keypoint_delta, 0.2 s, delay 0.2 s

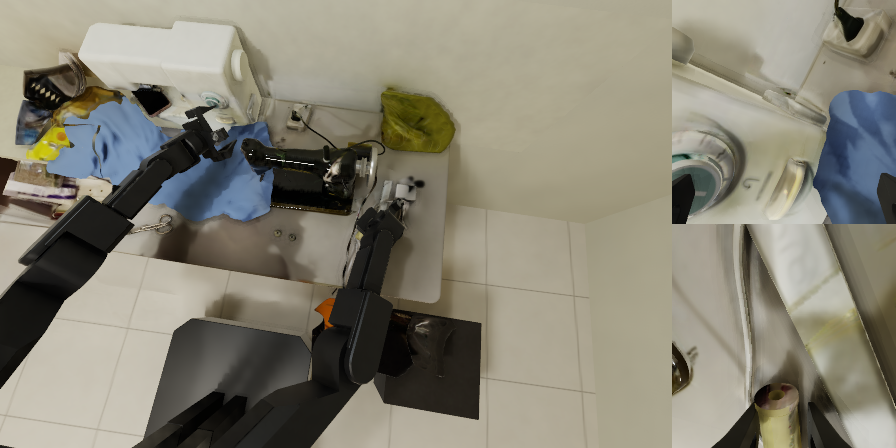R 90 883 232, -23 95 22, 70 31 -64, 25. L -319 746 497, 44 42 79, 37 72 -59, 100. Camera 891, 0 96 27, 100 0 0

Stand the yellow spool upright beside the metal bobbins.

R508499496505502497498498502 L500500500
